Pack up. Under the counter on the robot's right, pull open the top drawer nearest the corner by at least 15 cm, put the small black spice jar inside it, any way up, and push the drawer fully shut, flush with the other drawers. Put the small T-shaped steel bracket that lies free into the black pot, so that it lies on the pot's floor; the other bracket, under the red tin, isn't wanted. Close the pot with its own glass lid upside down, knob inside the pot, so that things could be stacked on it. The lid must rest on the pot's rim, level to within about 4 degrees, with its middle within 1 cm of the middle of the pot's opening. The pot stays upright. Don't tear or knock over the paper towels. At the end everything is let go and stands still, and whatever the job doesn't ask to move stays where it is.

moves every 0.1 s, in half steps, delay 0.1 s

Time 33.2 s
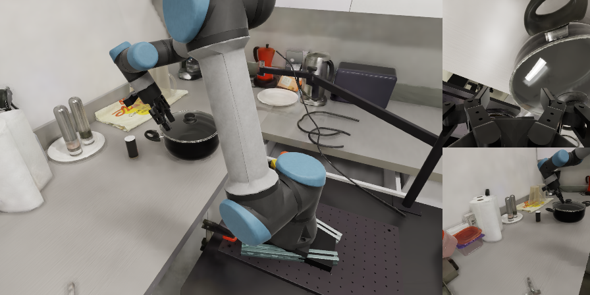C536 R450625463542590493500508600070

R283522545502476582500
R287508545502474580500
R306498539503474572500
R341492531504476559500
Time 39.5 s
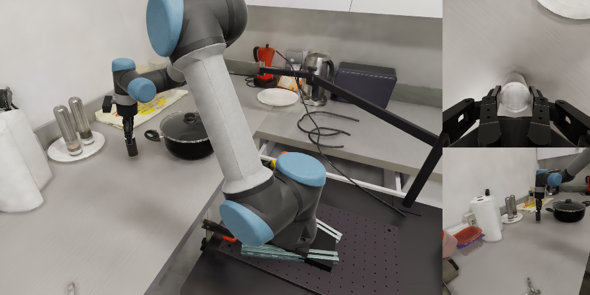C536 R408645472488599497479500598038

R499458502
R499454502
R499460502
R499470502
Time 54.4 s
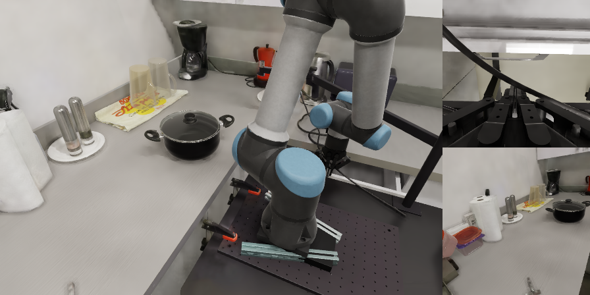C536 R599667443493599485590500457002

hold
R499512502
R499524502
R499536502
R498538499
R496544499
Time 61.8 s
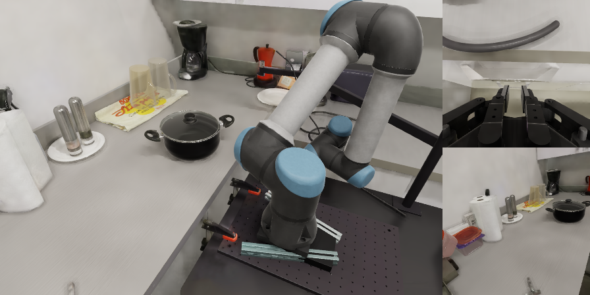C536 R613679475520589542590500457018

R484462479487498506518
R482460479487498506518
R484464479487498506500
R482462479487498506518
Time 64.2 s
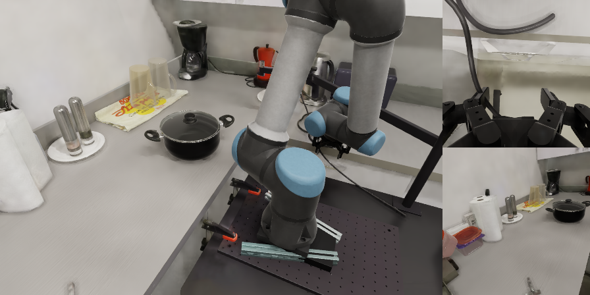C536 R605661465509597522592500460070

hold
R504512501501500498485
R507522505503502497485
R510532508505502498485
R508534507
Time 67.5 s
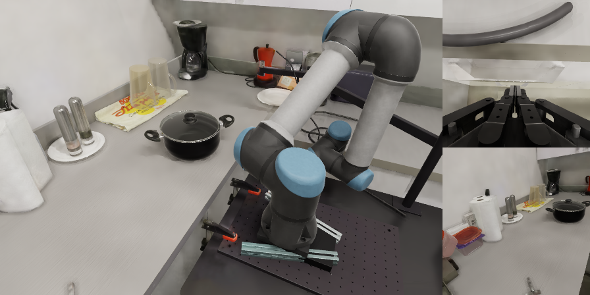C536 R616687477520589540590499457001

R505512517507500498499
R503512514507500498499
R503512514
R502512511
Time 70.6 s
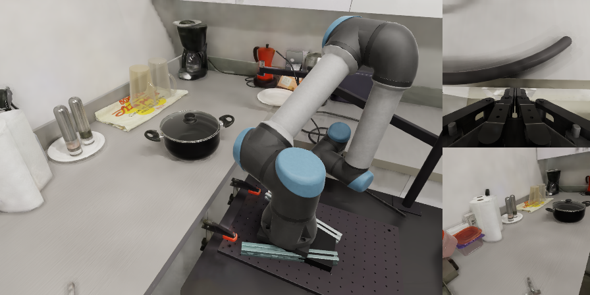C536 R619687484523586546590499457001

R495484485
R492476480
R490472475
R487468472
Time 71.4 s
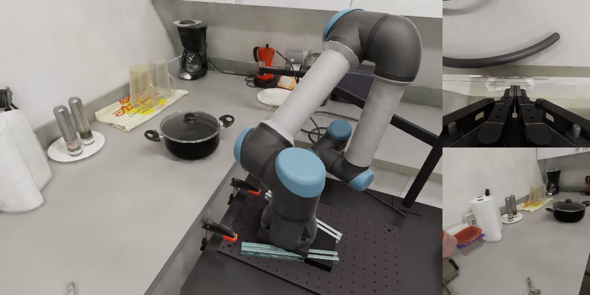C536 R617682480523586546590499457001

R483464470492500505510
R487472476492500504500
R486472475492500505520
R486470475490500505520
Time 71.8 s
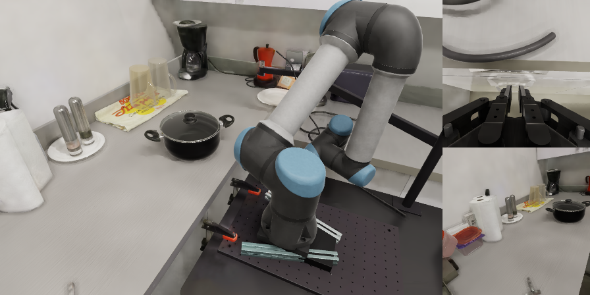C536 R615678477521587544590499457012

R482468474487500506520
R481466472486500508520
R480466473486498508507
R478464473486498508520
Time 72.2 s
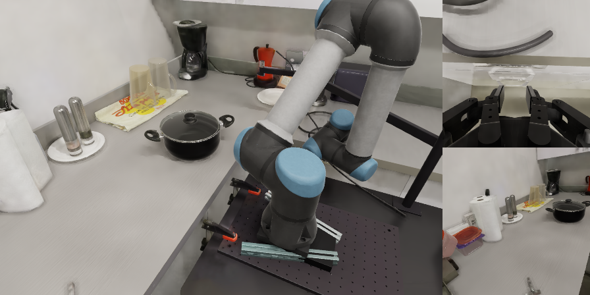C536 R613674474519590539591499458032

R476464472485498507520
R476464472485498507520
R476464472485498507519
R476466472485498507506
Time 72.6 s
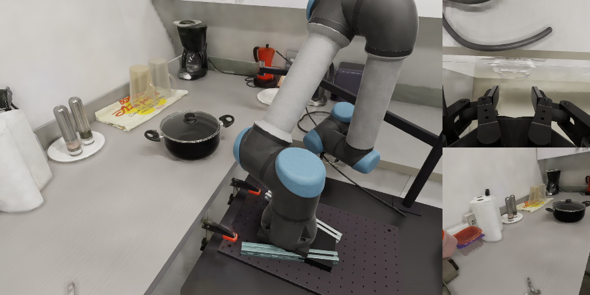C536 R611670471516593534591499458049

R476464472485498507518
R476464472485498507518
R476464472485498507519
R474464471485498507518
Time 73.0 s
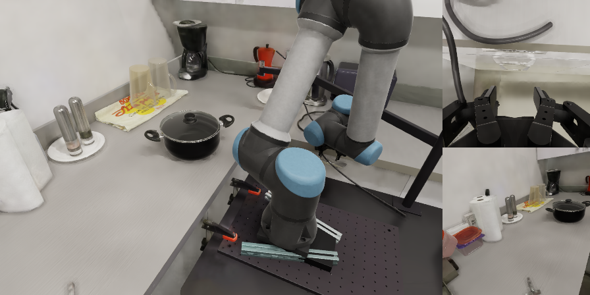C536 R608666468513595528591499459058

R477468475486498508505
R484478481492500505500
R490486488494500504500
R494492493
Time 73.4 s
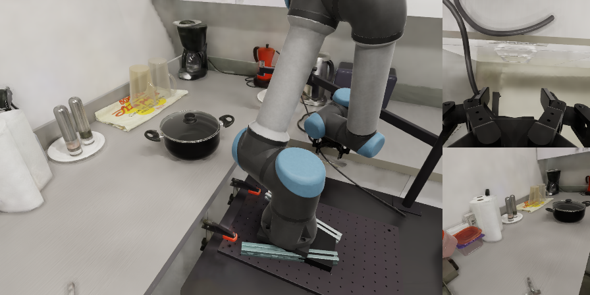C536 R606662465510597523592500460070

R497496497
hold
hold
hold
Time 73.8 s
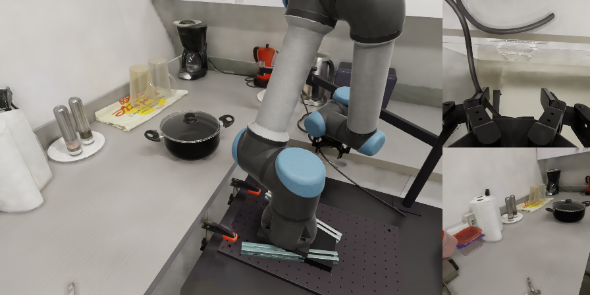C536 R605661465510597522592500460070

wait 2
R496500505
R485496522499496502500
R466488547499492504500
R442480577496488505500
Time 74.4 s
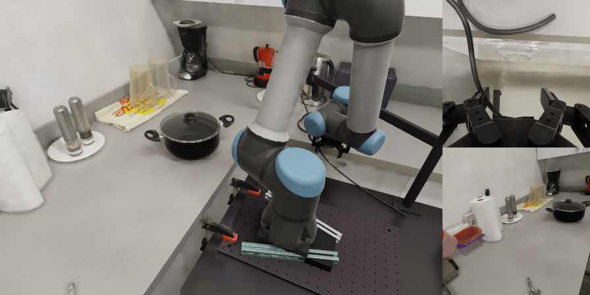C536 R605661465509597522592500460070

R412468606495484507500
R377456631493480508500
R337444651490476509500
R297428662488472508500
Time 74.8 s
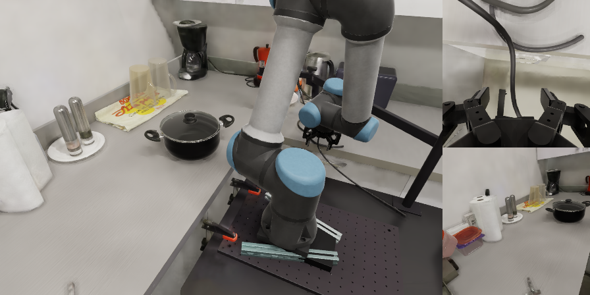C536 R595658477505598521594502466070

R330440625491478507500
R300428620489474507500
R267416612487472506500
R307430584490478503500
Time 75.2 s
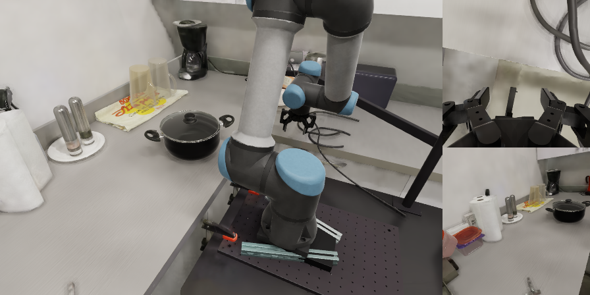C536 R573650494500599517597504476070

R266414578489476502500
R232400561487474501500
R282418543489478500500
R245402525489476500500
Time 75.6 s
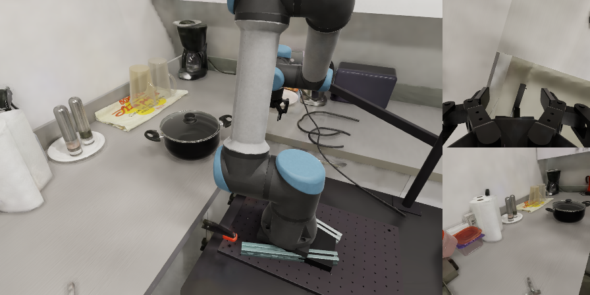C536 R546640505497599511599504486070

R312426512492482499500
R278410495492478499500
R250396473491476497500
R295416473492480497500
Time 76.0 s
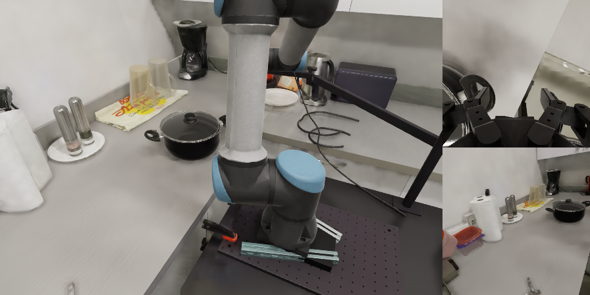C536 R519629507497600507600504495070

R277404452491480497500
R277400434491480495500
R277396417491478495500
R328418430495484496500
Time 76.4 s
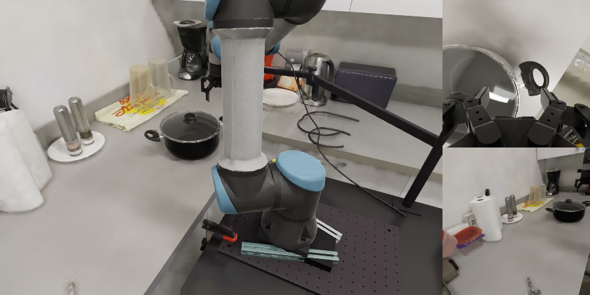C536 R492618502498600503600502504070

R345424428495484496500
R375436434497488497500
R403450445497490497500
R434466460499494497500
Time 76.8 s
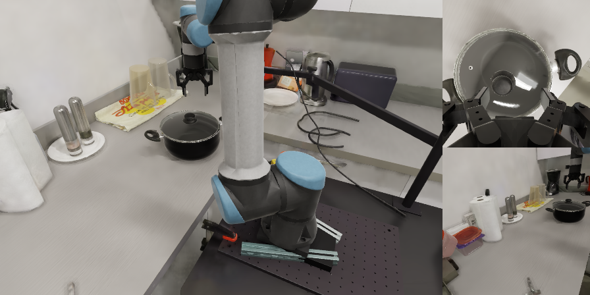C536 R472608493499600500599501510070

R462480477
R481490489
R491494495
R496498499
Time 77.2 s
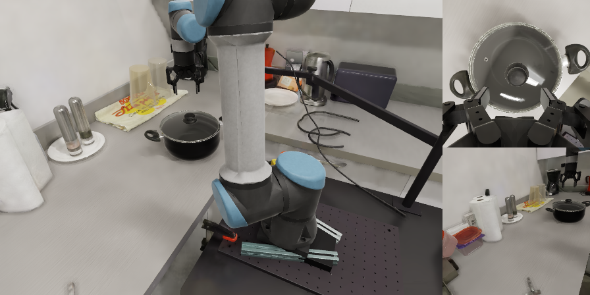C536 R465605489500600500599500512070

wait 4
R501532503
R503602503
R507668498
R511690493
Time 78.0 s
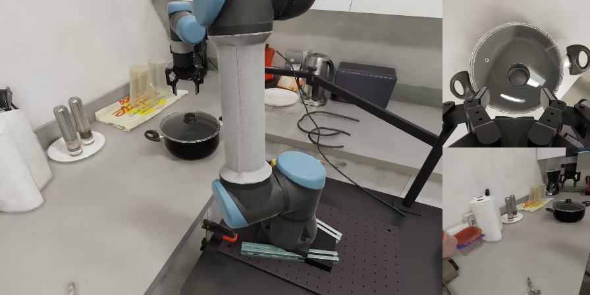C536 R465608490500600501599500512070

R512658492
R510612491
R509570493
R507542494
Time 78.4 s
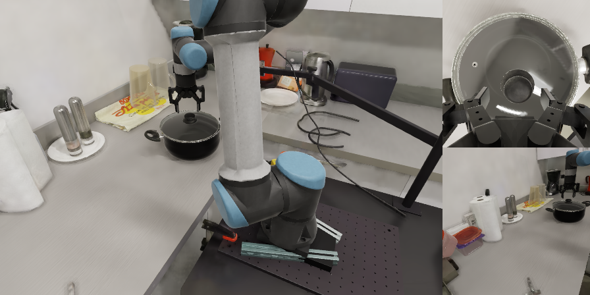C536 R465625489500600502599500513070

R506528496
R506522496
R505518498
R504514500
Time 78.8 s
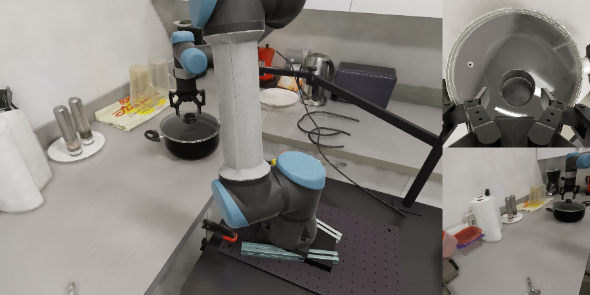C536 R466628489500600501599500512070

R503508499
hold
hold
R499496502
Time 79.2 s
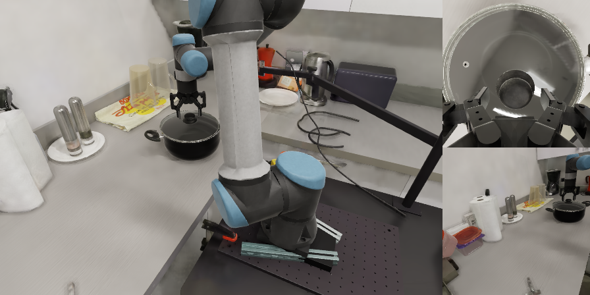C536 R466630488500600500599500512070

R499494502
R499494502
R499494502
R499496502
R499496502
R499496502
hold
R500496500500500500460
R500498500500500500460
R500498500500500500460
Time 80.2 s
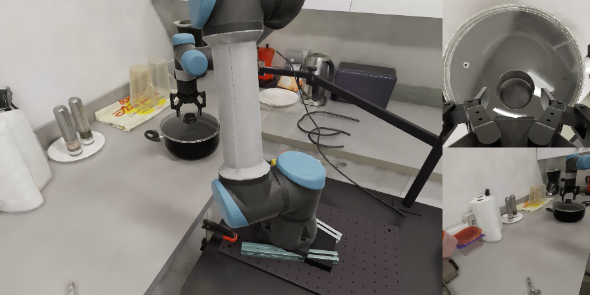C536 R466630488500600500599500512070

hold
R500498500500500500460
R498498499500500500460
R498498499500500500460
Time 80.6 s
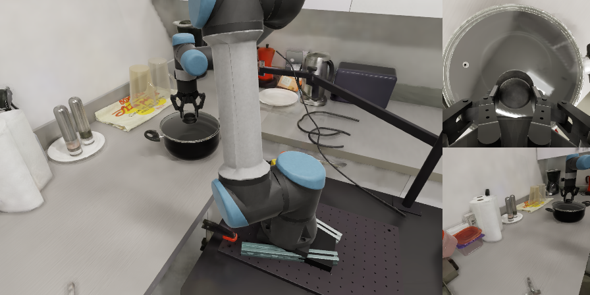C536 R466630489500600500599500512042

R498498499500500500460
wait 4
R498488499
R499476497
R499466497
R500458494
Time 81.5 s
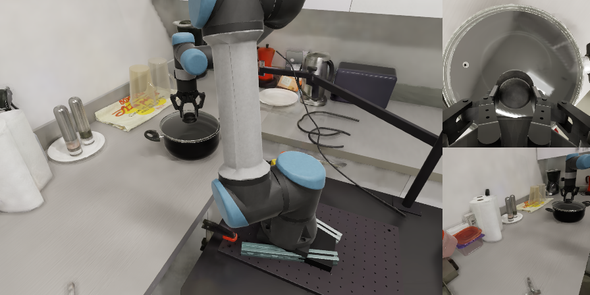C536 R466629488500600500599500512042

R502454490
R502454488
R502456484
R503456480
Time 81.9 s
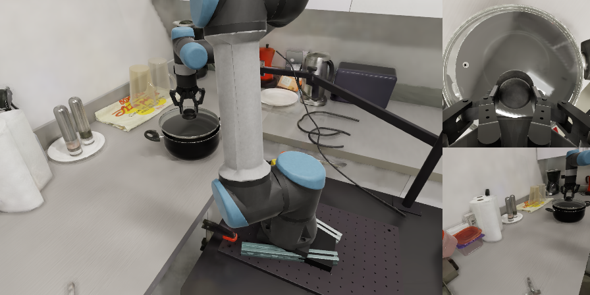C536 R467624487500600500599500512042

R502458477
R503458475
R503458474
R503460474
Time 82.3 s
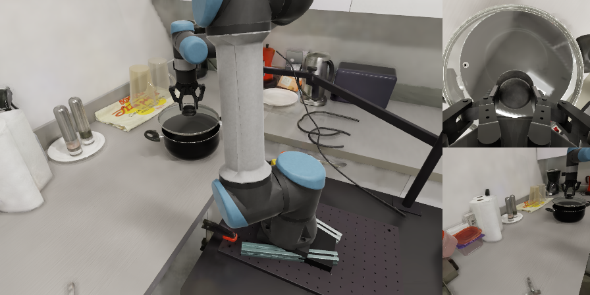C536 R467619485500600500599500512042

R503460474
R504460472
R504462472
R502472477
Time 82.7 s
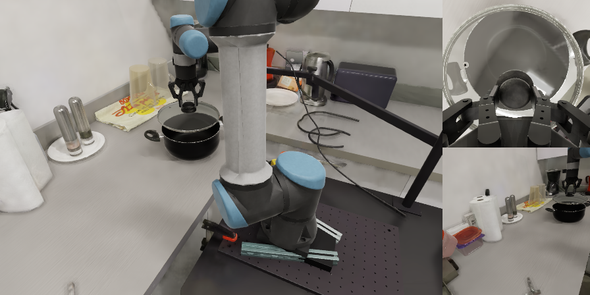C536 R467614482500600500599500512042

R502480484
R502490490
R500496494
R501498496
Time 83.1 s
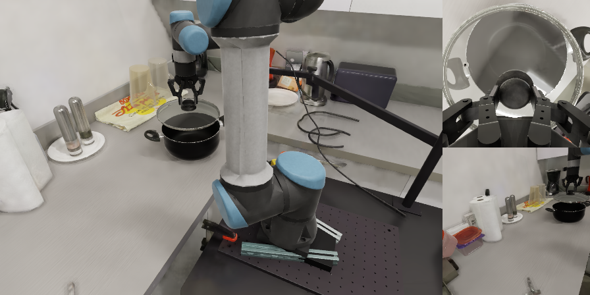C536 R467611480500600500599500512042

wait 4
R500504496502498501490
R496514488506498500490
R493528474513498499490
R490544458520498497490
R489558438529498496490
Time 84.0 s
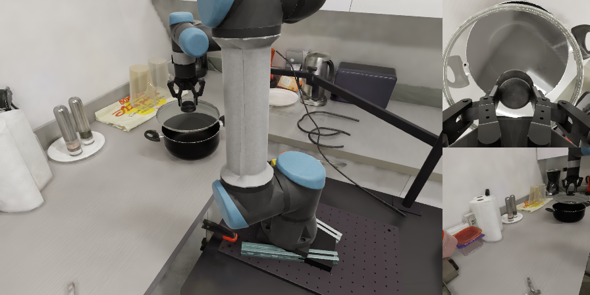C536 R467613478500600502599499513042

R491568420536500496490
R496574402542500496490
R503574388546500498490
R512568376549502501490
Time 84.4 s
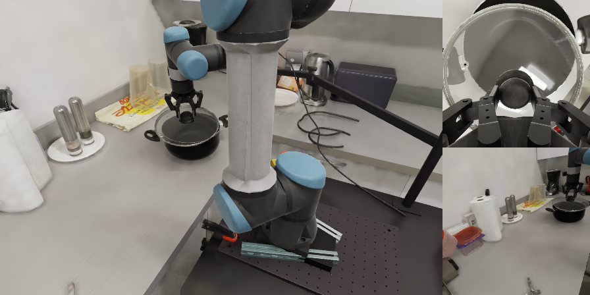C536 R466621469502599515599496513042

R521560369548502503490
R530550368547502507490
R536540373544502508490
R541530385539504510490
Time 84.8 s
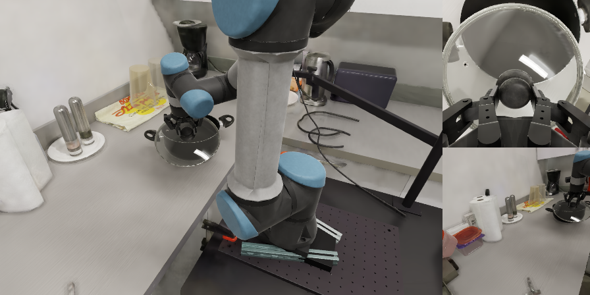C536 R468628454502594534599494512042

R538520403533504510490
R531512428525502507490
R521506455517502506490
R512502474509500503490
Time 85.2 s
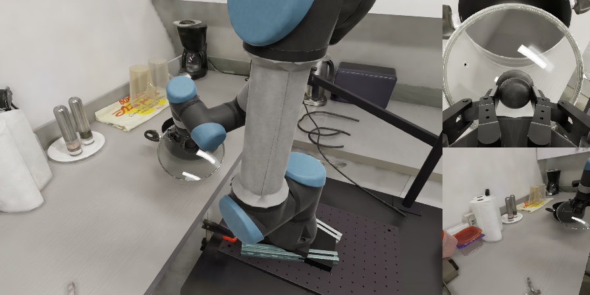C536 R472632441499588547599496510042

R507500488
R504500495
hold
hold
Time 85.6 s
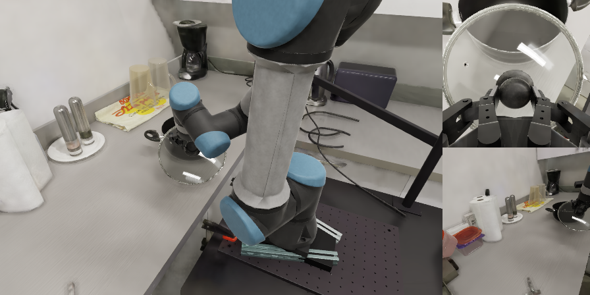C536 R473632439498587549599497510042

hold
hold
hold
hold
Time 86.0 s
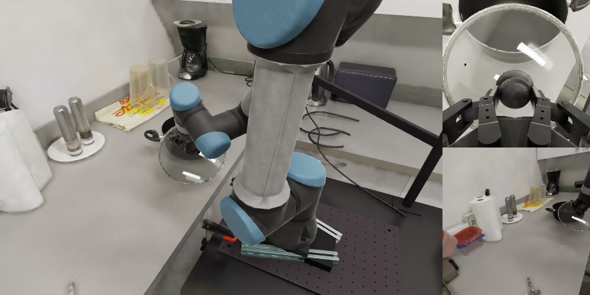C536 R473632439497587550599497510042

hold
R499512502
R499524504
R499532504
R499542504499502497490
R501548503
R501542503
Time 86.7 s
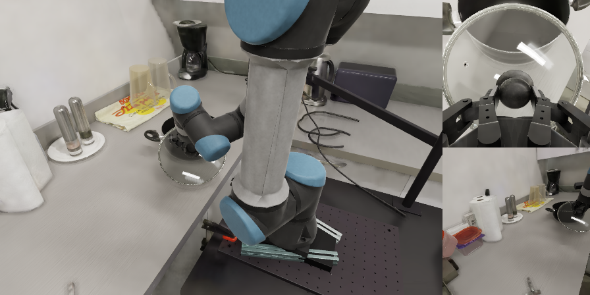C536 R473634439497586550599497510042

R500538500
R501532498
R501530496
R501528496
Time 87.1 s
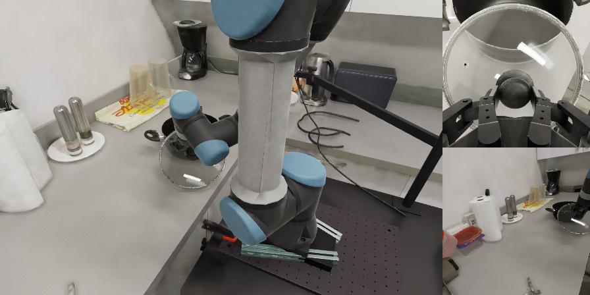C536 R473638440498586551600497509042

R501524496496500499520
R501518496496500499520
R501514496496500499520
R501512496496500499520
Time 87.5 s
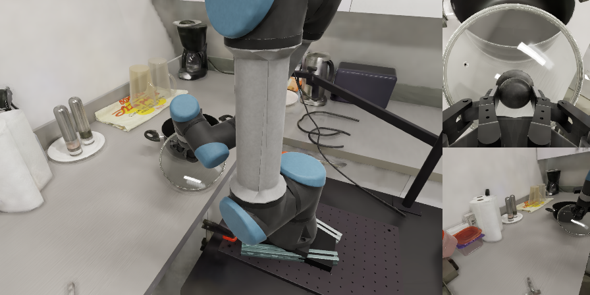C536 R473640440498586550600497509044

R501510496496500499516
R501510496
R501510496
R501508498
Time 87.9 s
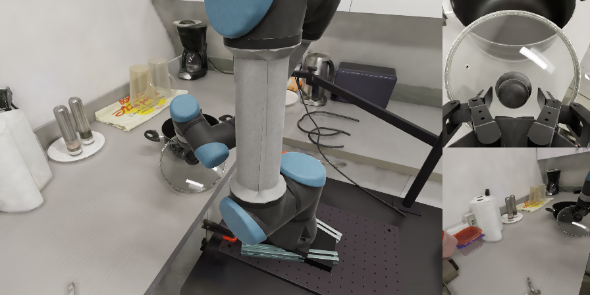C536 R473640440498587550600497509062

R501506498
hold
hold
hold
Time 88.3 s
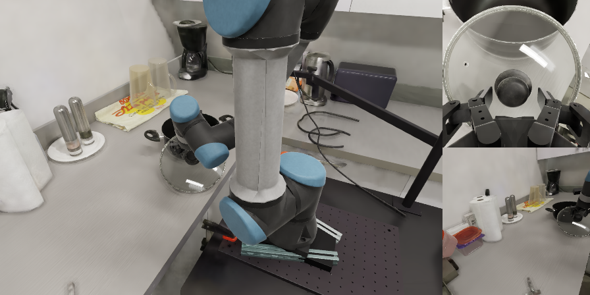C536 R473641439499587549599496509062

R500488496
R499476491
R500468487
R499458485497500501500
R499452485495500502500
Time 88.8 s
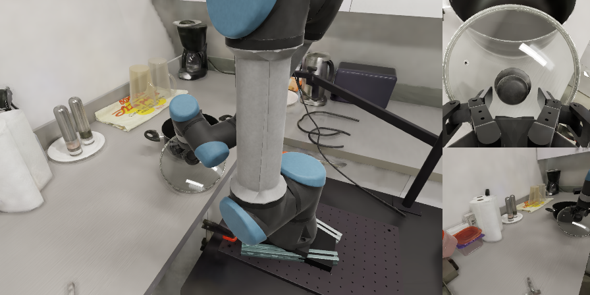C536 R474640438499588548599496509062

R499452487495500502500
R498448489490500503500
R497446490487500501500
R498448493485500501500
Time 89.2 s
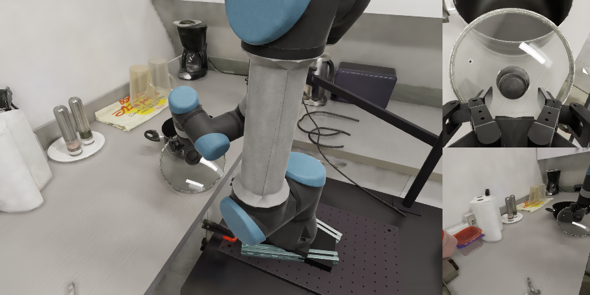C536 R474636437499589545599496509062

R498446495483500500500
R500444496480500501500
R500448496483500500500
R499458497489500502500
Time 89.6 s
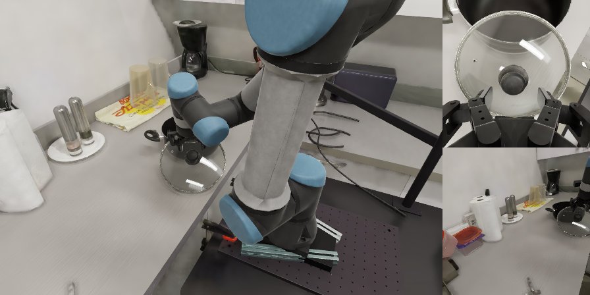C536 R473631436500593537599496509062

R499470497493500502500
R498478499
R500484500
R499488502
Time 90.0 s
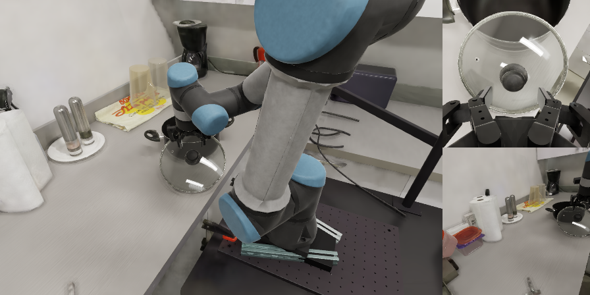C536 R473628435500594533600497509062

R499488502
R499490502
R499492502
R500496500
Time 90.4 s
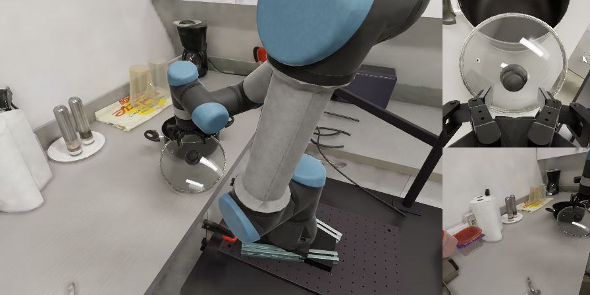C536 R473626435499594533600497509062

hold
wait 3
R498504499500498500500
R492504497499492497500
R485504494500484496500
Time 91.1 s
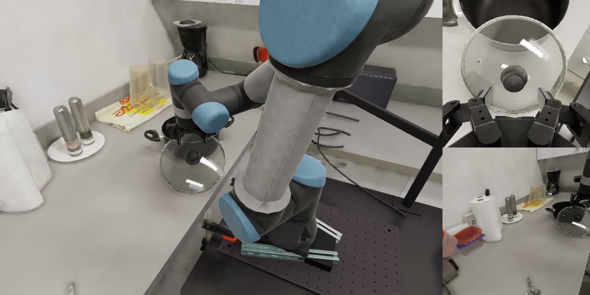C536 R473626435499594534600498510062

R474506488498476493500
R461508484497464490500
R451508477496454488500
R438510471495444485500
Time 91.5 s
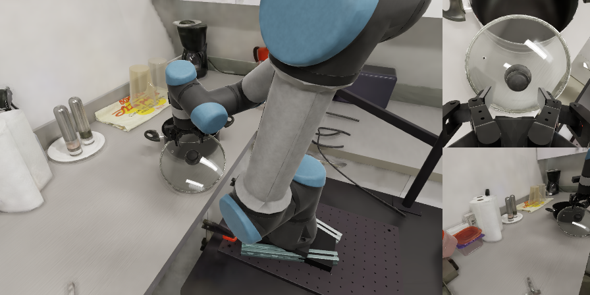C536 R471626434498594534598496519062

R428512465494434483500
R418514457492424480500
R410516450492414480500
R403520440491406478500
